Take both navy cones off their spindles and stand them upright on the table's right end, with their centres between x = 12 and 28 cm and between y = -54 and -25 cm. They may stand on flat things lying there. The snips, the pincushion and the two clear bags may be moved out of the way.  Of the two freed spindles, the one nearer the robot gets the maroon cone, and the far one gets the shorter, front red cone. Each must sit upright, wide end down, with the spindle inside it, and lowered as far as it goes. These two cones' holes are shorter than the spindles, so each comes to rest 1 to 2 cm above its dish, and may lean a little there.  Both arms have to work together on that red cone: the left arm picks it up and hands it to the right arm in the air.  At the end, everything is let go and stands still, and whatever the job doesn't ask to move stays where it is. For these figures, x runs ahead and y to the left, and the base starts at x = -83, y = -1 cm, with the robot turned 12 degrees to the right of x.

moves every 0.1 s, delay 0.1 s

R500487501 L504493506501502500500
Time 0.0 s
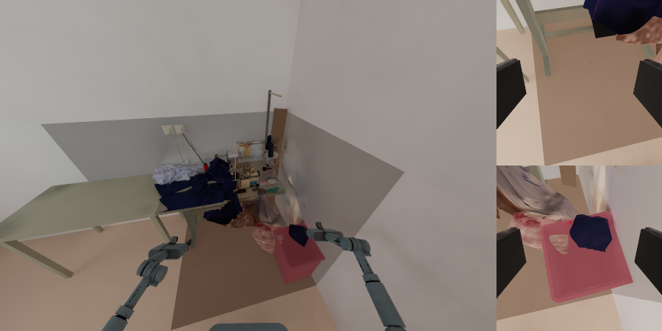C534 R601704377500575566600501499088e606649237 L399710361502572569600498500088e392650221 E500534

R498474502501499499500 L507487511501505500500
R498457505504498499500 L511478519501508501500
R498447505504497498500 L513472524502509501500
R499441505504497498493 L516466529503510500492
R499438506504498498493 L517464530503512500492
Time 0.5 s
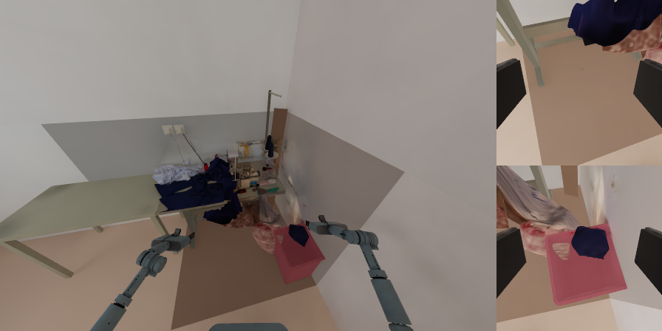C534 R601682379498572569600500502084e608648240 L406697371512570570599496486083e384648230 E500534

R499437507504498498494 L517462532503512501493
R498436507505498498500 L516463531503512501495
R499437507505498498495 L517462531503512501494
R498437507504497498500 L516463531503511501495
R499438507504498499500 L516465529503510501494
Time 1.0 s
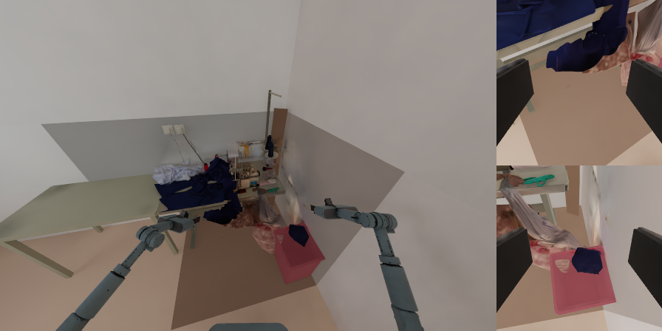C534 R600649382497567574600497506076e611645251 L417676387528565570593497465074e372643248 E500534

R499440507505498499500 L513469526502509501495
R499449505504498498495 L510474522502508501500
R499456504503498498495 L508478520502507501500
R499467503503499499500 L506484515501505500500
R499475503 L504488512501504501500
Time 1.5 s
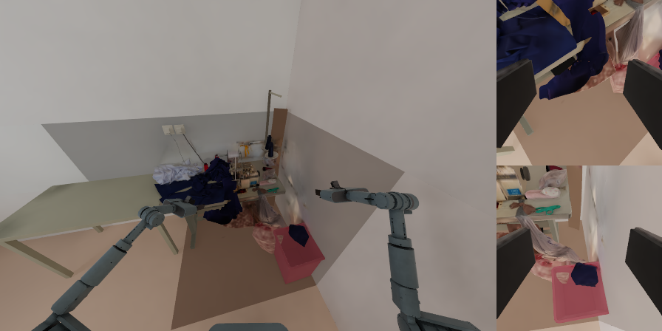C534 R600624385496562578600495509072e613641264 L424663397538563568588498452070e367637263 E500534

R499488501 L501495506
R499496501 L499500502
L498502501
L498502501
L498502500
L498502500
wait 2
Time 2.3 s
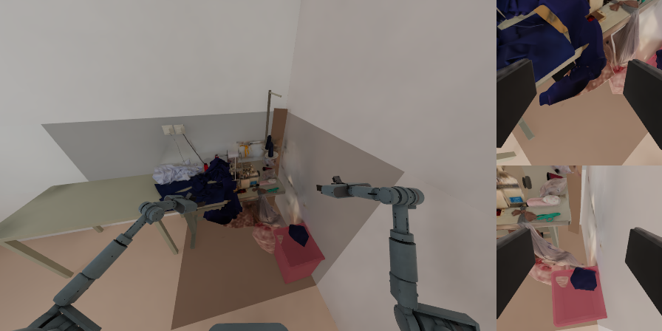C534 R600621385496562579600495509072e613639268 L424662399539563567587499450070e366635266 E500534

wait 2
B504502500
B509503500
B514504500
B517505501
B519506501
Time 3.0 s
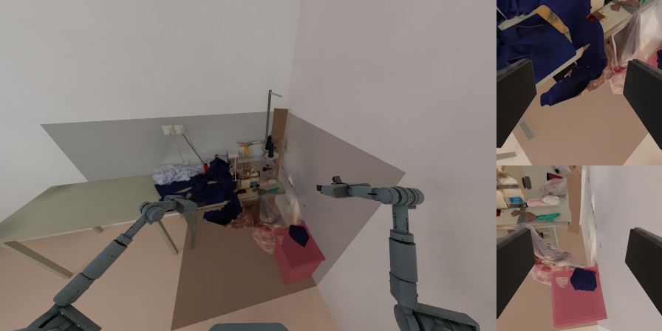C534 R600628389495562579599495510072e615646271 L424669399538563568587499451070e368642266 E500534

B519506501
B519507501
B519507500
B518507501
B518506501
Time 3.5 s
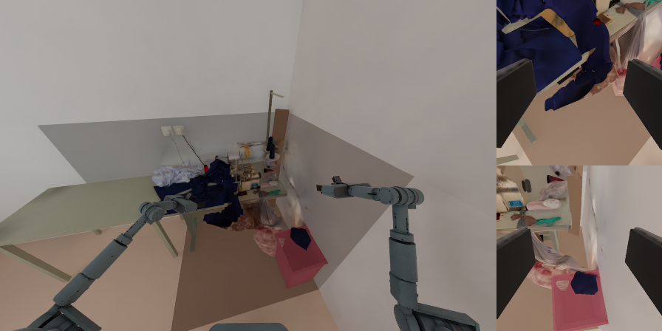C533 R596621389497562579600495508072e609640271 L421663403539563567587499450070e362635270 E500534

B518506501
B518506501
B519506501
B519506501
B519506501
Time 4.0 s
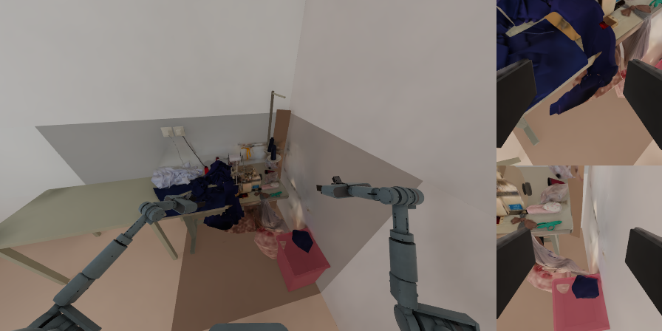C534 R601626386496562579599495509072e614644269 L426667400539563567587499450070e368640267 E500534

B519507501
B519507501
B519507501
B518506501
B518506501
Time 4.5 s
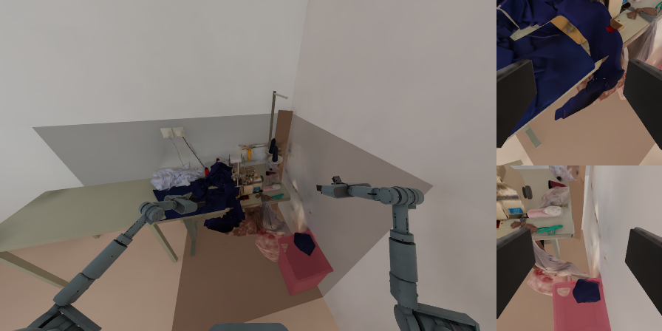C534 R601623388496562579599495509072e614642271 L425664401539563567587499451070e368637268 E500534

B518506501
B518506501
B519507501
B519507501
B519507501
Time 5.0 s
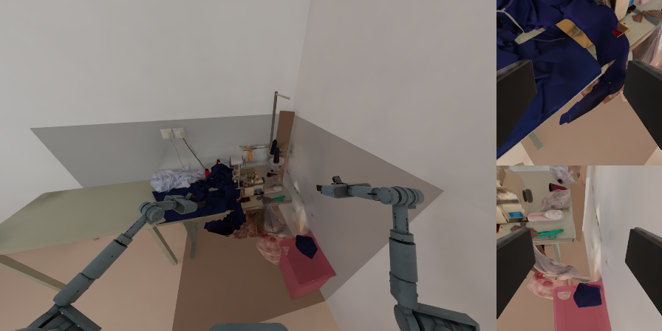C534 R598629387496562579599495509072e611648270 L422670400539563567587499451070e365643267 E500534

B519506501
B519506501
B519506501
B518506501
B518506501
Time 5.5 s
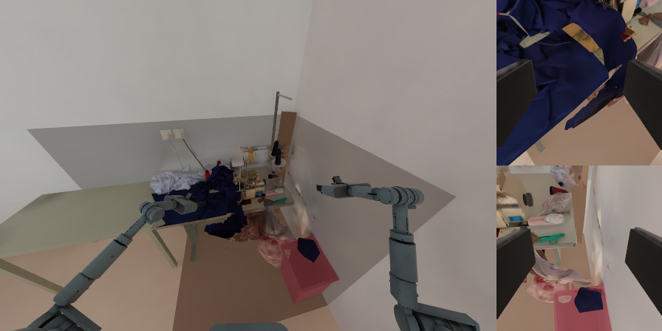C534 R599626389496562579599495509072e613644272 L424667402539563567587499451070e366640268 E500534

B518506501
B519507501
B519507501
B519507501
B519506501
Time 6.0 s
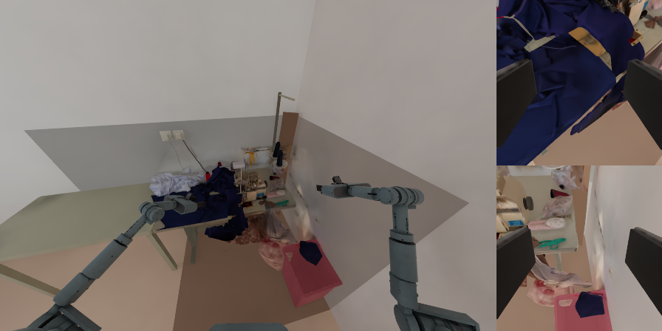C534 R597629387496562579599495509072e611647269 L421670399538563567587499451070e364643266 E500534

B519506501
B518506501
B518506501
B518507501
B519507501
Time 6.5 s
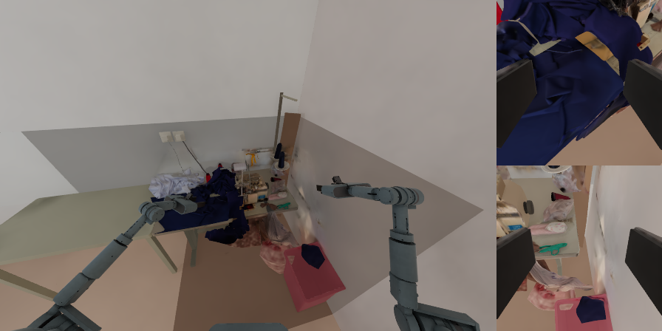C534 R599625386496562579599495509072e612643269 L424666400539563567587499450070e365639267 E500534

B519507501
B519506501
B519506501
B518506501
B518506501
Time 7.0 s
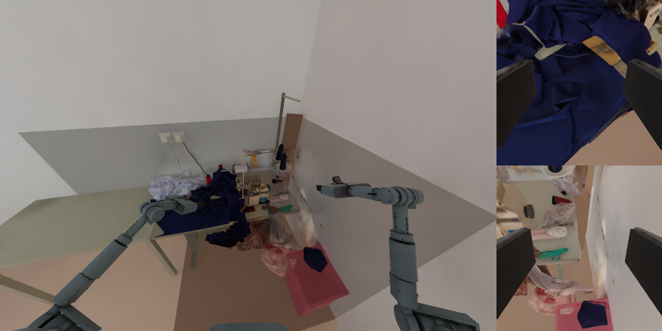C534 R599625388496562579599495509072e613644271 L424667401538563567587499451070e366639267 E500534

B518506501
B519506501
B519507501
B519507501
B519507501
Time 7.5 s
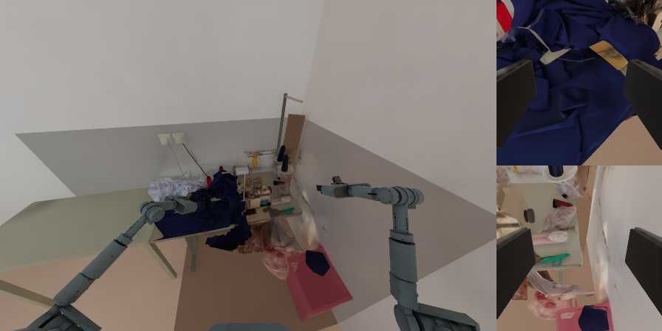C534 R602623390494562579599495511072e618642273 L426664399537563568588499452070e371637265 E500534

B519506501
B519506501
B518506501
B518506501
B518506501
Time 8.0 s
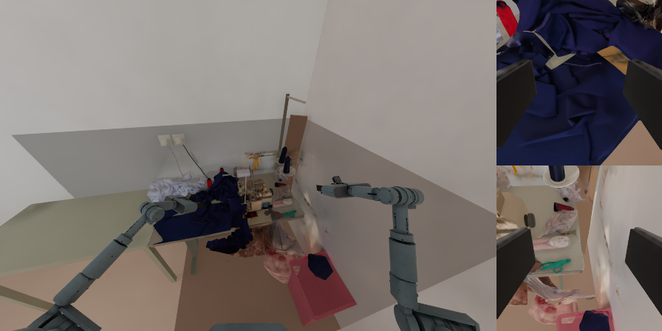C534 R599628385496562579599495509072e612646268 L423669398539563567587499450070e365642265 E500534

B519506501
B519507501
B519507501
B519507501
B519506501
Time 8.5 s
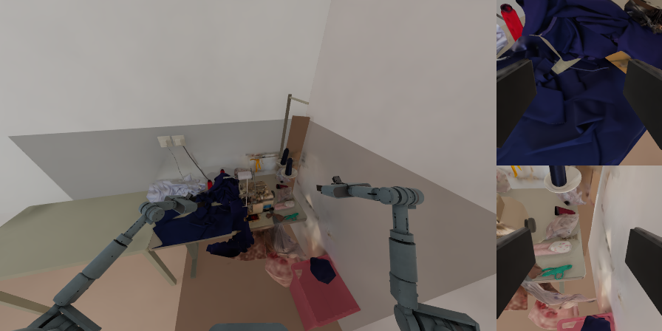C534 R601624388495562579599495510072e616642270 L425665399538563568587499451070e369638265 E500534

B518506501
B518506501
B518506501
B519506501
B519507501
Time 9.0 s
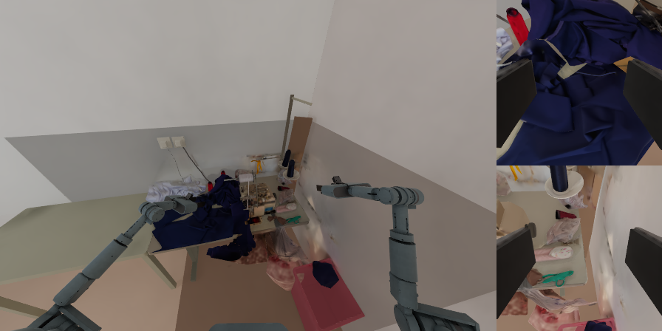C533 R601624389496562579599495509072e614642272 L425665402539563567587499451070e367638269 E500534

B519507501
B519507501
B519506501
B518506501
B518506501
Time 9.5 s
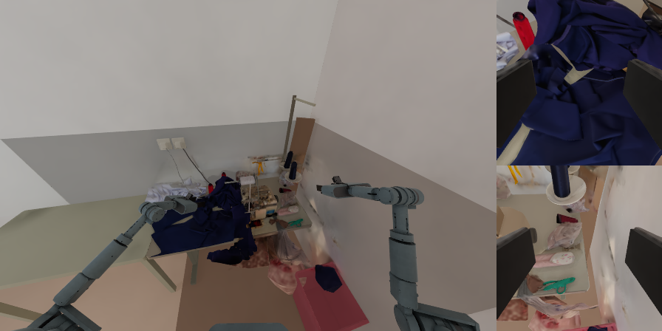C534 R597630387495562579599495511072e612649269 L421672396538563568588499452070e365644263 E500534

B518506501
B519506501
B519506501
B519507501
B519507501
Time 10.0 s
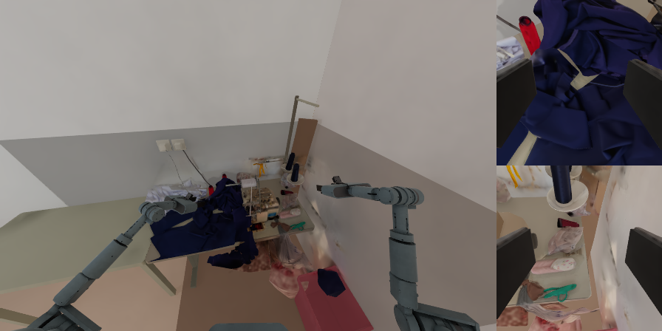C534 R597627383496562579599495509072e610646266 L421669396539563567587499450070e363641263 E500534

B519507501
B519506501
B518506501
B518506501
B518506501
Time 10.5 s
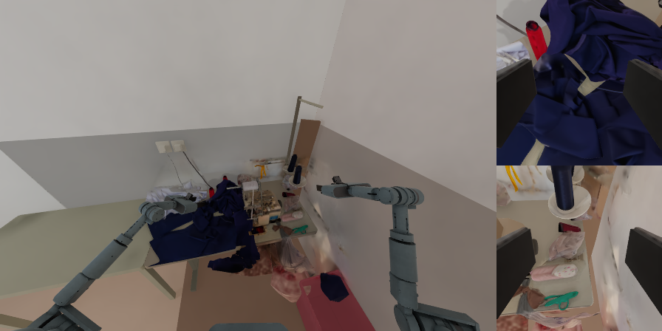C534 R601628385496562579599495509072e614647268 L425670399539563567587499450070e367642266 E500534

B518506501
B519507501
B519507501
B519507501
B519506501
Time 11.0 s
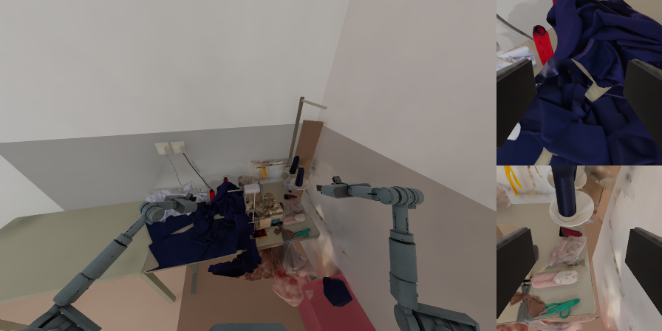C534 R600627390496562579599495509072e613645273 L425668404539563567587499450070e366641271 E500534

B519506501
B519506501
B518506501
B518506501
B518506501
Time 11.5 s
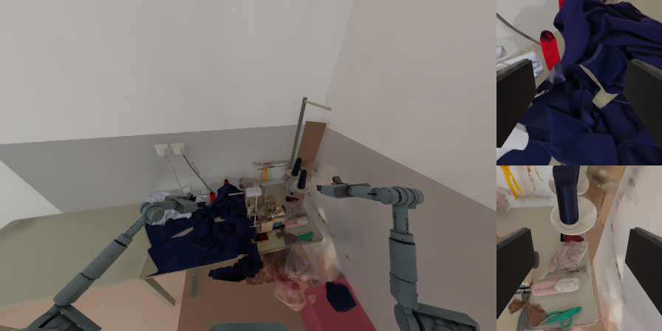C534 R601628385495562579599495510072e615647267 L425669396538563568587499451070e369642263 E500534

B519507501
B519507501
B519507501
B519506501
B519506501
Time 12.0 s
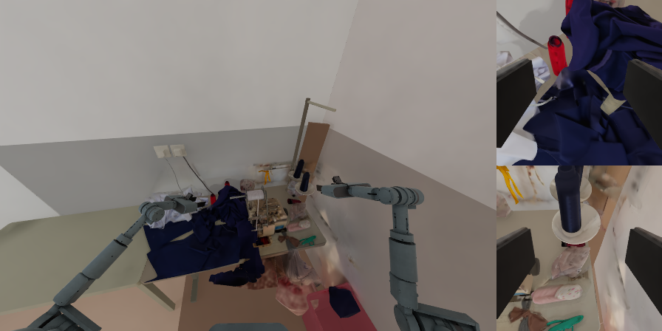C534 R601624388496562579599495509072e615642271 L425665400538563567587499451070e368638267 E500534

B519506501
B518506501
B518507501
B518507501
B519507501
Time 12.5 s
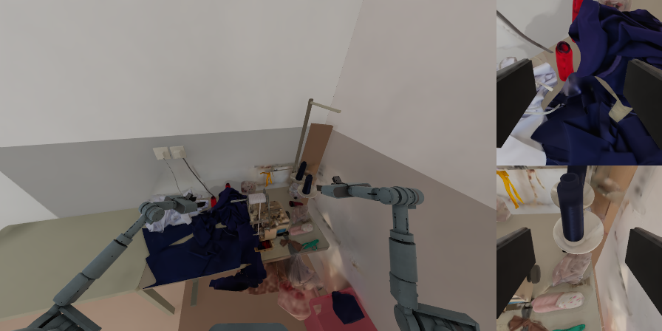C534 R604623386496562579599495509072e617642269 L428665399539563567587499451070e370637266 E500534

B519506501
B519506501
B519506501
B518506501
B518506501
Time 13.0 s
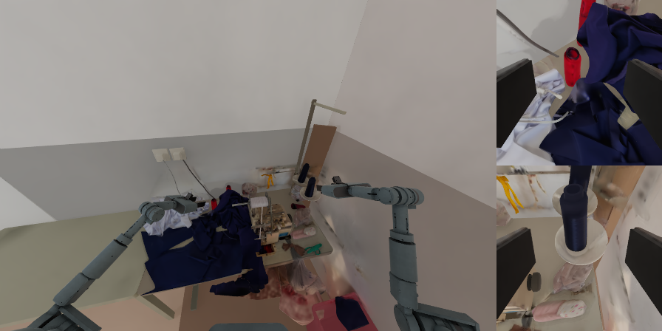C533 R597625386495562579599495510072e611643269 L421666397538563568587499451070e364639264 E500534

B518506501
B519507501
B519507501
B519507501
B519506501
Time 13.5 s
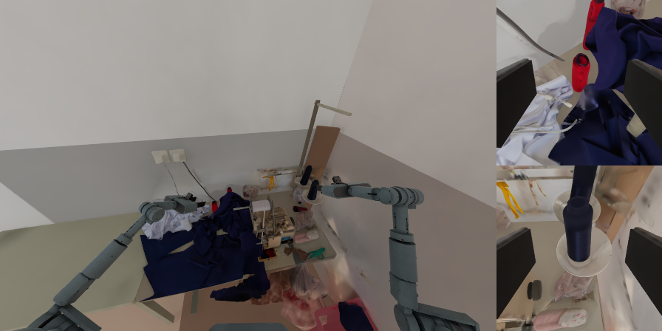C534 R602625390496562579599495509072e615643272 L426666403539563567587499451070e368639269 E500534

B514505501
B509503500
B505502500
hold
hold
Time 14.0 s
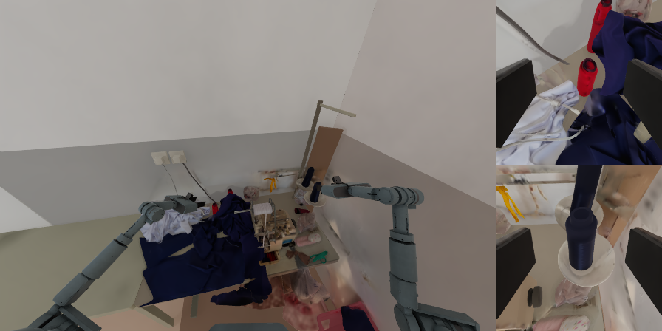C534 R603624383496562579599495509072e616642266 L427665397539563567587499450070e369638264 E497536

hold
hold
E405554
E405554
E448522
E489502
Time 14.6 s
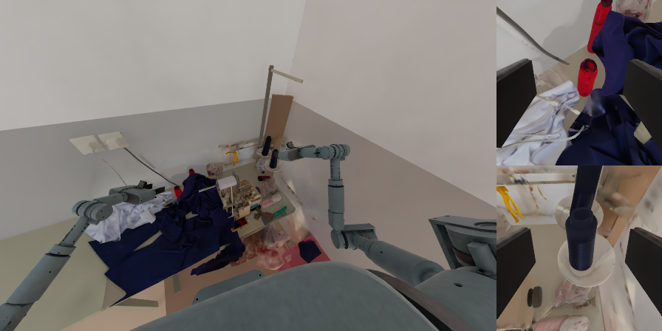C544 R554626406474562574593495537072e600644297 L382667369518563575597499477070e364640225 E483545

hold
hold
R499511505502499500495
R498521511503499500495
R496529515502500500500
R494529519502500501500
